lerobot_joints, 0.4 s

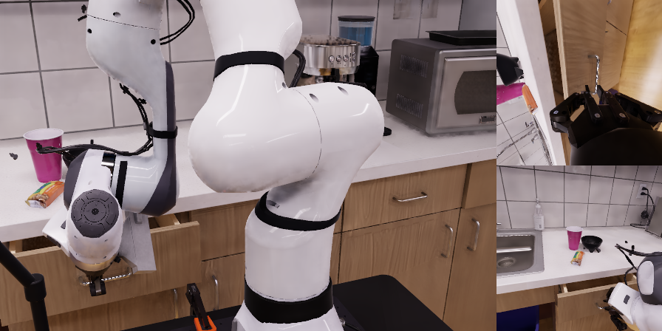R joints 13 33 20 -142 -141 135 72, 430 235 96, 71 3 -71, -71 -1 -71, 25. Camera -532 246 666, 88 -32 -35, -34 -94 0
{"j1.pos": 13.3, "j2.pos": 33.0, "j3.pos": 19.6, "j4.pos": -141.7, "j5.pos": -140.6, "j6.pos": 134.9, "j7.pos": 71.5, "grip.pos": 29}

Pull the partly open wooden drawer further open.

{"j1.pos": 12.9, "j2.pos": 32.8, "j3.pos": 18.9, "j4.pos": -143.3, "j5.pos": -142.4, "j6.pos": 135.4, "j7.pos": 71.5, "grip.pos": 29}
